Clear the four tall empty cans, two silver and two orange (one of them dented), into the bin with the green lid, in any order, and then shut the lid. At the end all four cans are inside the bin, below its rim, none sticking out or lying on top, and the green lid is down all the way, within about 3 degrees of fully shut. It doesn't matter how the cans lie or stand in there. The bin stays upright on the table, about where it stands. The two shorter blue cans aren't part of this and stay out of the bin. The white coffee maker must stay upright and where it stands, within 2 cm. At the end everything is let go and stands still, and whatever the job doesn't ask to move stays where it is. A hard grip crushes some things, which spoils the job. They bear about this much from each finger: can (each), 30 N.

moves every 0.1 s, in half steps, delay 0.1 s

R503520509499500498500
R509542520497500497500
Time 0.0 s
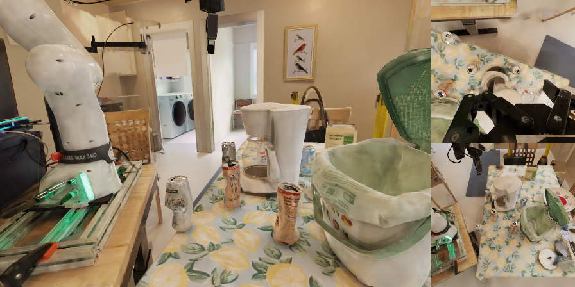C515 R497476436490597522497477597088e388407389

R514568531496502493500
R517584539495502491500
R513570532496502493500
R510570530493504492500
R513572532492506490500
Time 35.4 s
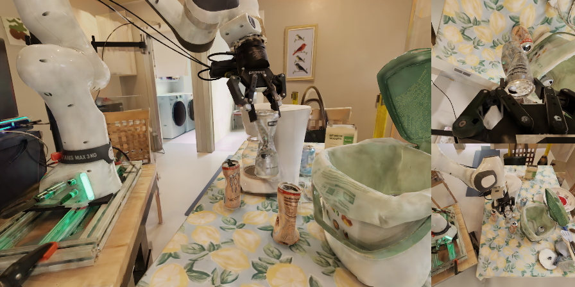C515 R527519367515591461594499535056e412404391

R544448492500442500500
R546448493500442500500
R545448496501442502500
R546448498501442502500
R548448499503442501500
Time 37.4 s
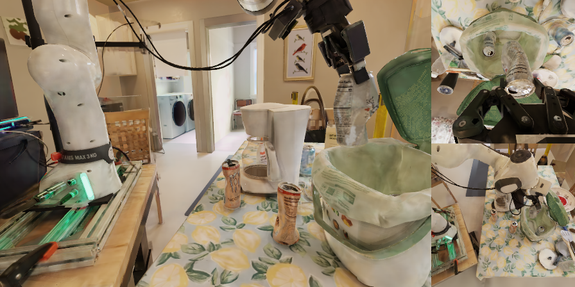C515 R570502360543590495512500599056e433408390

R530498496
R527498498
R527498498501494502500
R524498496503494501500
R518496496503494501500
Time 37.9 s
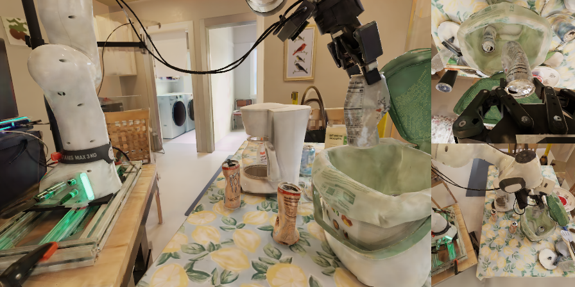C515 R574502360544590494512501599056e438410391

R512496498501494502500
R506496500501494504500
R503494501501494504500
R503494501501494504500
R501494502503496503500
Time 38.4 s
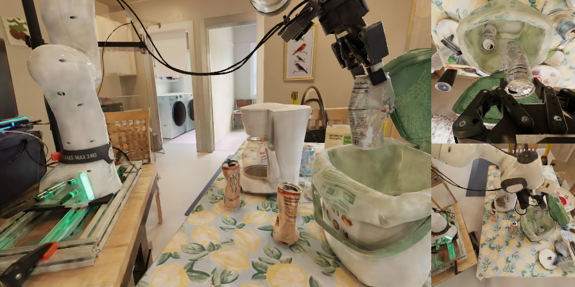C515 R576502359544590494512501599056e439410391

R503494501
hold
hold
hold
R499502504
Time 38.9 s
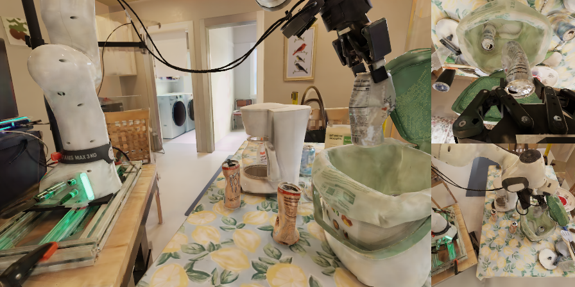C515 R576502359543590496510500599056e440410391

hold
hold
hold
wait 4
R503524501
R509548501
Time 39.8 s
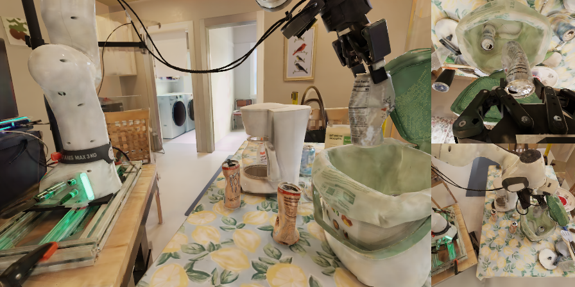C515 R576502359543590496510500599056e441411392

R515576501
R522594501
R525594498495498497500
R526596496494498496500
R525596494496498495500
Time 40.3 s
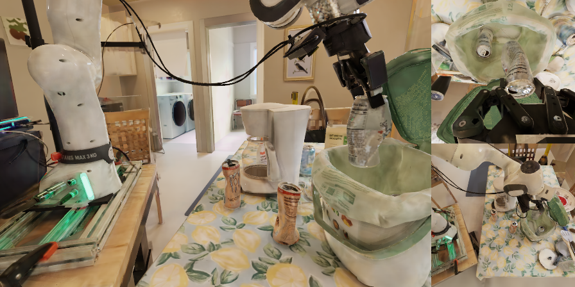C515 R578515361541591497511499599056e447414393

R525592492496498495500
R527592491
R528592491
R531588492
R535590491
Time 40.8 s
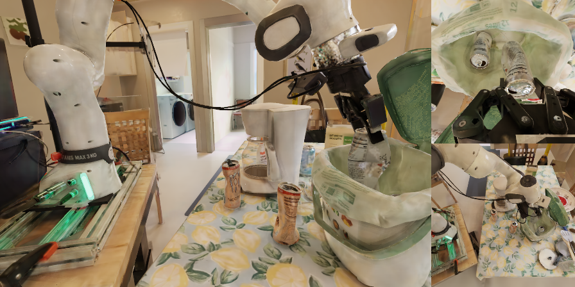C515 R581533361541591496510499599056e457420394

R535588491
R535582491
R531562492
R529550492
R525540494
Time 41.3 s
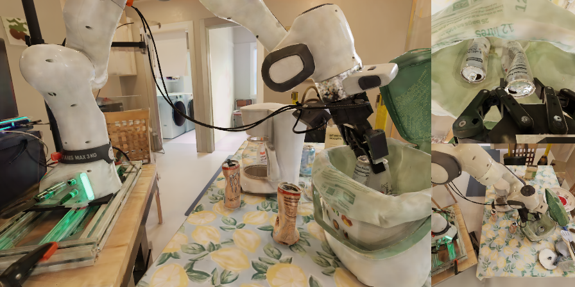C515 R584549361541591496510500600056e466428393

R523534492
R521530493
R518526492e520524496
R517522494
R517520494
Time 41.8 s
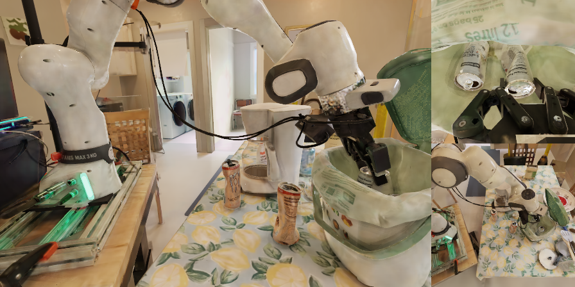C515 R585555361541591496510500600056e470432392

R516520497
R516520497
R514516497
R514512497
R511506496
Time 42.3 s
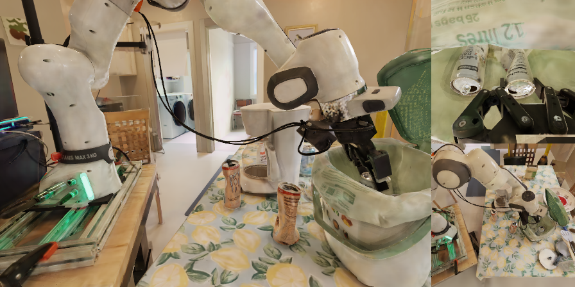C515 R586558361541591496510500600056e472435392

R511502496
R509500495
R509500495
R507502496
R505502496
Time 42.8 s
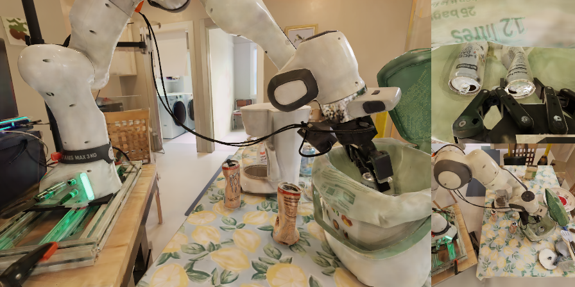C515 R587558360543590496510500600056e473435392

R503502497
hold
hold
hold
hold
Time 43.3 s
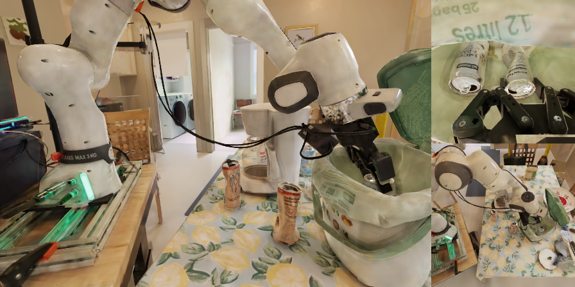C515 R588559360543590496510500600056e473436391

R498500501500500500511
R498500501500500500511
R498500501500500500508
hold
hold
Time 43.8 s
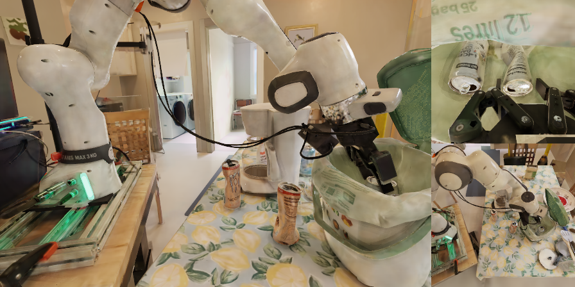C515 R588559360543590496510500600067e473435391

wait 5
R496478499
R494456500
R480418498
R463386497
R432368504
R403364511504500507500
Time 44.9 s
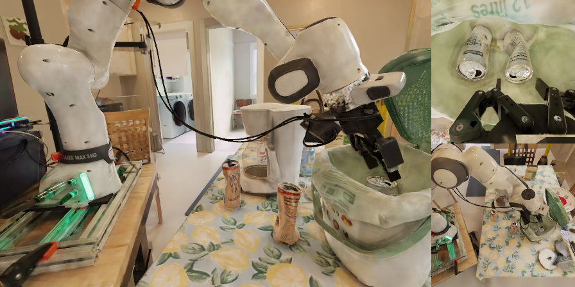C515 R589549358546588494509502600067e469431392

R383398528505502509522
R372434547505502509522
R387468548505502509518
R390490555506500511508
R396496554504498511500
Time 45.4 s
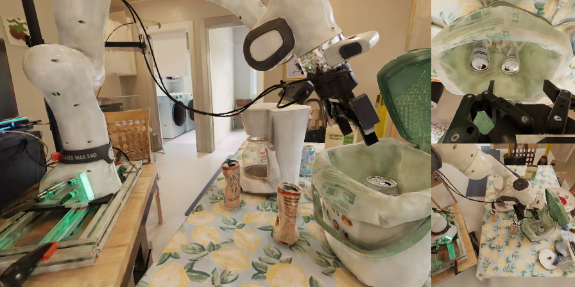C515 R575533363545589496508501600089e453418394

R411496544503498509500
R410496547501496510500
R407496550502492512500
R418496544502492512500
R413498548503490514500
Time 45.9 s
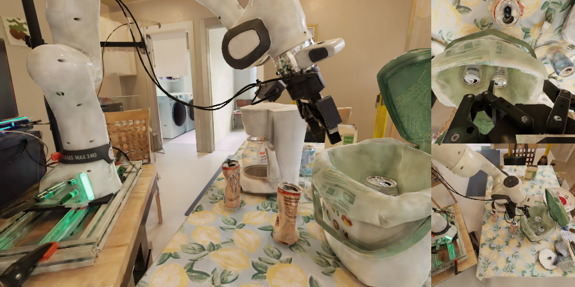C515 R562535371540592498502501600088e444412394

R408502552504488518500
R416504545504490518500
R413510548502488518500
R409518549502484520500
R417518542502486520500
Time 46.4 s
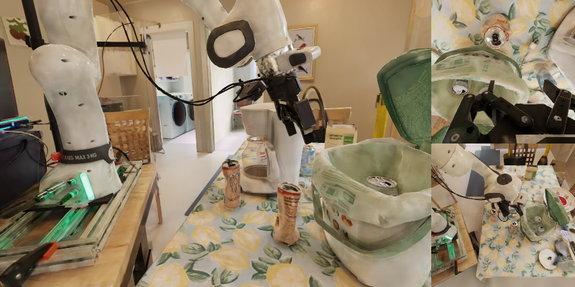C515 R550537380533594501492502600088e437409393

R416520545501486521500
R412518546499482522500
R421514541500484519500
R416512547500484519500
R411512550498484520500
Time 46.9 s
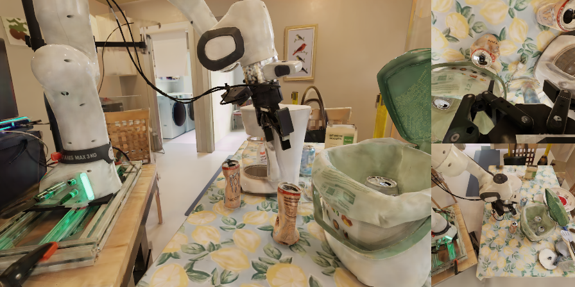C515 R538542387523597504480501598088e433408393

R420510545497486518500
R417512549497488518500
R413514550497488518500
R421510543497490516500
R420512543496492514500
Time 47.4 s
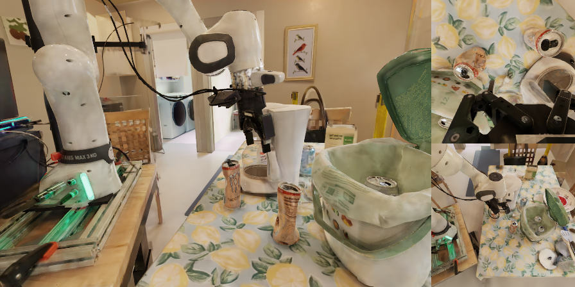C515 R526547396514599504468501595088e430407393

R423514540498494513500
R424514538497496511500
R441508526497500509500
R450508521498502507500
R459508518499504504500
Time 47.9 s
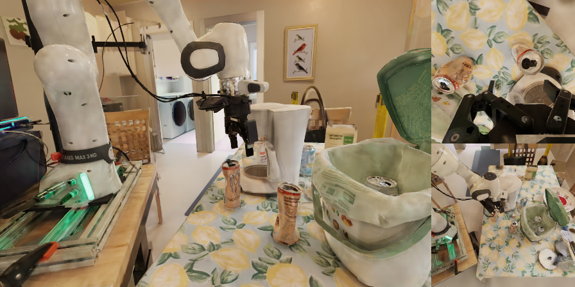C515 R516551403508600503462500592088e428406394

R463510514
R467510515
R471508514
R475508514500506500500
R477508514500506500500
